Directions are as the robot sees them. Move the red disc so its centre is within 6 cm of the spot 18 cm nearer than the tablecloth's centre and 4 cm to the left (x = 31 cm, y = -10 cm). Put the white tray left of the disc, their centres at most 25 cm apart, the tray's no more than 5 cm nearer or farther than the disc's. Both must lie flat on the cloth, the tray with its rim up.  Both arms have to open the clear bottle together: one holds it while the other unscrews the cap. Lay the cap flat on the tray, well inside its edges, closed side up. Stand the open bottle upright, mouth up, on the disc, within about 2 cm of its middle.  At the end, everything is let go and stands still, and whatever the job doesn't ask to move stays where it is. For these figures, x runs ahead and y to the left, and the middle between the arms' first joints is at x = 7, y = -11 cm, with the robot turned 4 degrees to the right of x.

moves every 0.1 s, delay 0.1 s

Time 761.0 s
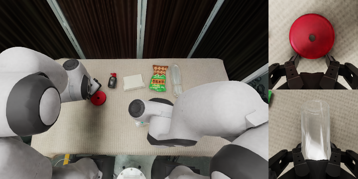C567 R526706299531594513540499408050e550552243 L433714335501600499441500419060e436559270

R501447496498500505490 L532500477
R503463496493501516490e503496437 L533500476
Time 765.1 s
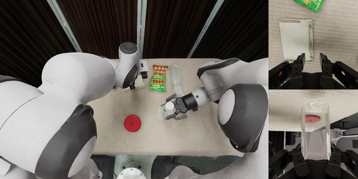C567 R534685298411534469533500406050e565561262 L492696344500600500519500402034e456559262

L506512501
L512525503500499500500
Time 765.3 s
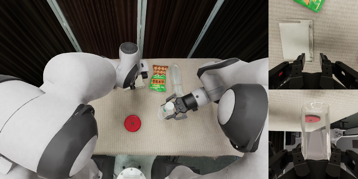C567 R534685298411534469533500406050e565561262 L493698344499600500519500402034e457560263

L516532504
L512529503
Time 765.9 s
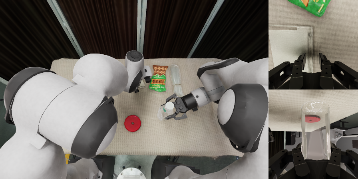C567 R534685298411534469533500406050e565561262 L497711345499600499520500402026e464567270

L501502500500500499479
L501499501500500499488
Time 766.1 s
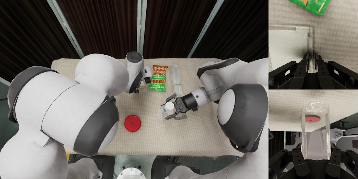C567 R534685298411534469533500406050e565561262 L497713345499600500520500402007e465568271

hold
L501499500
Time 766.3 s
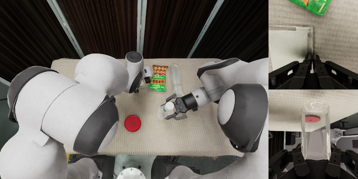C567 R534685298411534469533500406050e565561262 L497713345500600500520500402003e465568271

hold
L500489500
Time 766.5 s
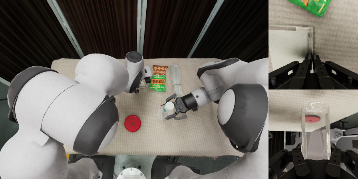C567 R534685298411534469533500406050e565561262 L498713345500600500520500402003e464568271

L500478500
L499470498
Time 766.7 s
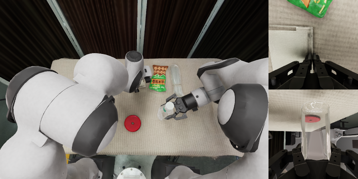C567 R534685298411534469533500406050e565561262 L498709346501600500520500402003e463566269

L498470498
L498485498
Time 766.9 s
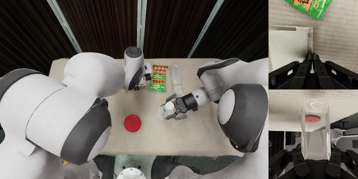C567 R534685298411534469533500406050e565561262 L498702345501600500520499402003e461563266

L499496499
L499503499
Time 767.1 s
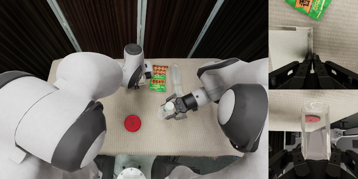C567 R534685298411534469533500406050e565561262 L498701345501600499520499402003e460562265

hold
hold
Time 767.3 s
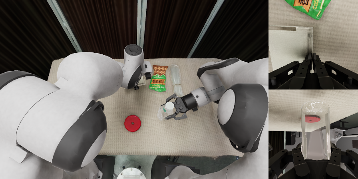C567 R534685298411534469533500406050e565561262 L498701345501600499520499402003e460562265

hold
hold
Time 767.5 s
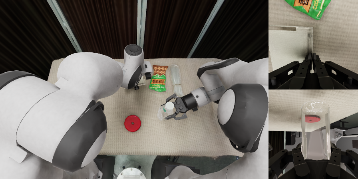C567 R534685298411534469533500406050e565561262 L498701345500600499520499402003e460562265

L500493501
L500486500
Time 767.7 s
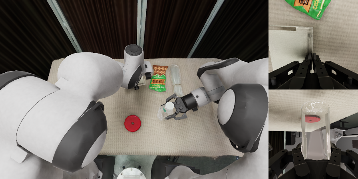C567 R534685298411534469533500406050e565561262 L498701345500600500520500402003e460562265

L496482494500497500497
L492484487500494501497
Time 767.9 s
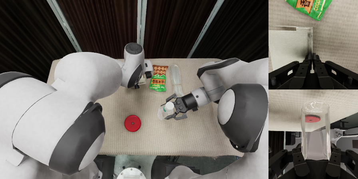C567 R534685298411534469533500406050e565561262 L498698345500600500521500402003e459561264

L481493468500487501497
L473498453500480500497
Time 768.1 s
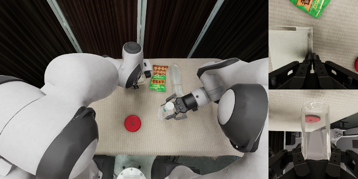C567 R534685298411534469533500406050e565561262 L495695342500600500528500404003e456558260

L465500442500475499497
L463499440501474500497
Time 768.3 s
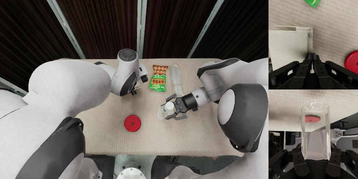C567 R534685298411534469533500406050e565561262 L489695331500600499544499410003e451554254

L465498441501474500497
L466498440501473500497
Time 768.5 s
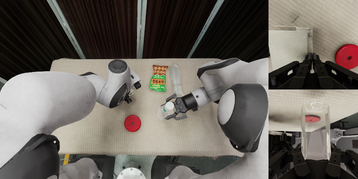C567 R534685298411534469533500406050e565561262 L481695319500600499561499421003e444550247

L466502443500475500497
L467506447501476500497
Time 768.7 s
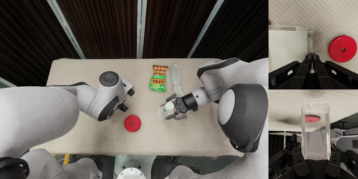C567 R534685298411534469533500406050e565561262 L474695306500600499576499435003e436548239

L479523464501484500497
L487537477501492500497
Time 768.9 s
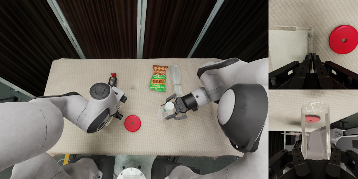C567 R534685298411534469533500406050e565561262 L467698294501600500587499450003e432548235

L496538495500496501497
L501530501
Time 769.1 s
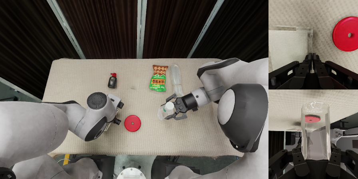C567 R534685298411534469533500406050e565561262 L465708292499600499588500453003e438549242

L503514503
L500510500
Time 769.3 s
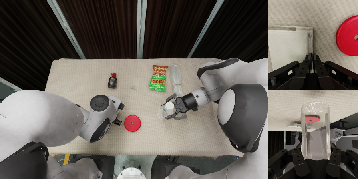C567 R534685298411534469533500406050e565561262 L466711293499600500588500453003e443550247

L500504500
hold
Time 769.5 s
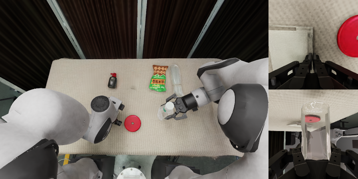C567 R534685298411534469533500406050e565561262 L466712293500600500588500453003e446551248

hold
hold
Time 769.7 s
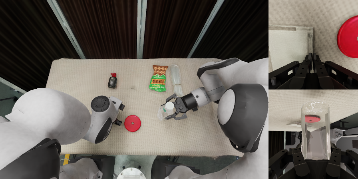C567 R534685298411534469533500406050e565561262 L466712293500600500588500453003e446551249

hold
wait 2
L500500500500500500527
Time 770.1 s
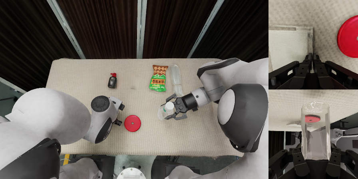C567 R534685298411534469533500406050e565561262 L466712293500600500588500453003e446551249

L500500500500500500527
L500497500500500500525
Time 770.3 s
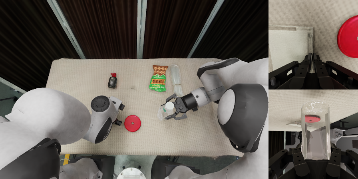C567 R534685298411534469533500406050e565561262 L466712293500600500588500453014e446551249

L500494500500500500516
L500478499500500500507
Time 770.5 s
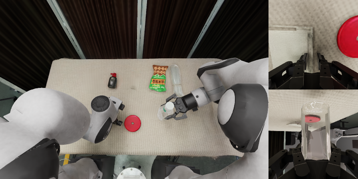C567 R534685298411534469533500406050e565561262 L466712293500600500588500453027e445551248

L500466498
L505460498500509500500
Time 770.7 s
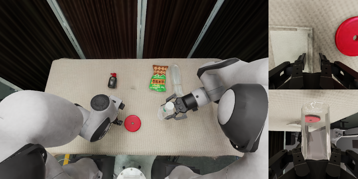C567 R534685298411534469533500406050e565561262 L466707293500600500588500453030e439549243

L510464498500518500500
L520465497499527500530
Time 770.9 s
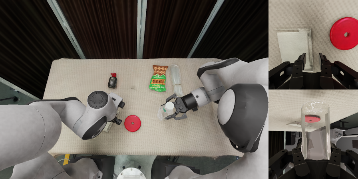C567 R534685298411534469533500406050e565561262 L467698293500600500583500445030e428547232

L525459497499534500530
L527453498499536500527
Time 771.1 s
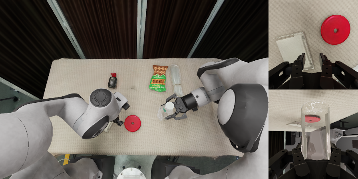C567 R534685298411534469533500406050e565561262 L472691293500600501568501427038e422548226

L526454497499536500518
R496504499 L527457496499536500509
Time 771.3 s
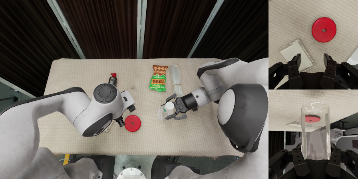C567 R534685298411534469533500406050e565561262 L478680292499600501546501411055e414550220

R493508499 L528456496499537500500
R477508495 L527456496498536500500
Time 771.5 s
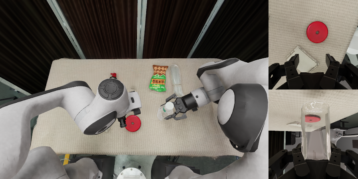C567 R534686298411534469533500406050e564561263 L483671292499600501519501402060e409551219

R463505493 L527456497498536500500
R449501489 L521465498498528499500
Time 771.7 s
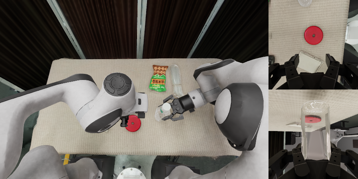C567 R526687296411533468534500406050e562561263 L490659291499600501485501401060e405552219

R445500489 L516474498499520499500
R445500489 L507490498499511500500
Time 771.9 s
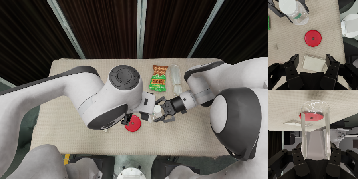C567 R514687294411533468534500406050e559560261 L493653291500600501470501405060e404553220

R445500489 L504497498499503500500
R454502491 L501502499
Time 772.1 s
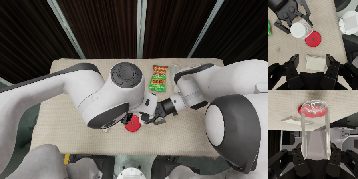C567 R506687292411533468534500406050e556559260 L494652291499600501467500405060e403553221

R462503493 L502502499
R481504497 L502502499
